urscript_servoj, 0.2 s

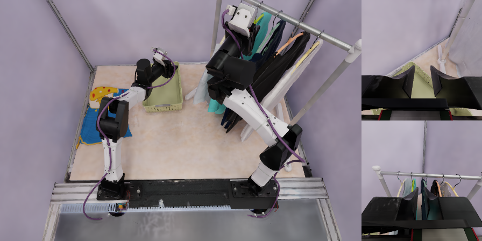R joints 41 97 104 61 70 -67, 374 -213 546, 72 -62 30, -66 -75 2, 18. L joints -16 127 90 35 26 0, 593 54 182, 74 -68 -2, -68 -74 1, 46. Camera -145 0 937, 47 2 -88, -2 -100 -3
servoj([0.7162, 1.6940, 1.8108, 1.0599, 1.2200, -1.1777]) # right
rq_move(206) # right
servoj([-0.2853, 2.2151, 1.5764, 0.6164, 0.4616, 0.0015]) # left
rq_move(127) # left

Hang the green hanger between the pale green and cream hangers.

servoj([0.7538, 1.8292, 1.9984, 1.3748, 1.2831, -1.5688]) # right
rq_move(205) # right
